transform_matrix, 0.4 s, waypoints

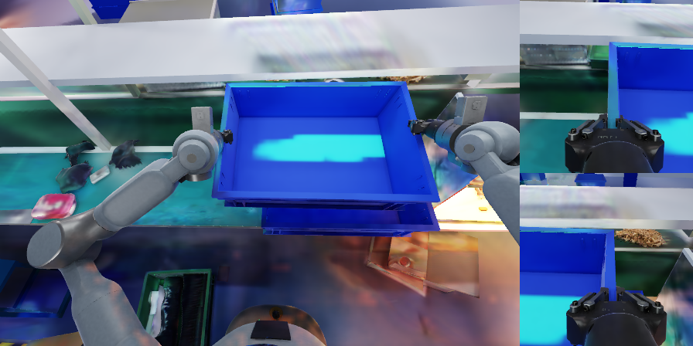R 674 -435 396, 79 0 -62, 0 -100 1, 12. L 648 160 388, 75 0 -66, 0 -100 0, 12. Camera 136 -12 979, 51 7 -86, 4 -100 -6
right matrix: 0.619 0.002 0.786 0.674 0.007 -1.000 -0.003 -0.435 0.786 0.007 -0.619 0.396; gripper: 0.012
left matrix: 0.660 0.004 0.751 0.648 0.003 -1.000 0.003 0.160 0.751 0.001 -0.660 0.388; gripper: 0.012

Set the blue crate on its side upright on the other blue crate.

right matrix: 0.720 -0.010 0.694 0.663 -0.006 -1.000 -0.008 -0.542 0.694 0.002 -0.720 0.381; gripper: 0.000
left matrix: 0.760 0.000 0.650 0.638 -0.003 -1.000 0.003 0.054 0.650 -0.004 -0.760 0.376; gripper: 0.000
